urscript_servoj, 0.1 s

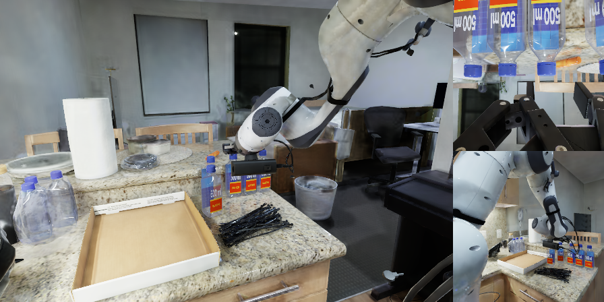R joints -15 25 19 -108 -128 154 134, 771 9 208, 86 -25 -44, 28 96 0, 47. Camera 10 431 438, 87 -43 -25, -44 -90 -1
servoj([-0.2622, 0.4311, 0.3233, -1.8802, -2.2393, 2.6849, 2.3456])
rq_move(119)

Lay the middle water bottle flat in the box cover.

servoj([-0.2605, 0.4641, 0.3198, -1.8409, -2.2345, 2.6894, 2.3284])
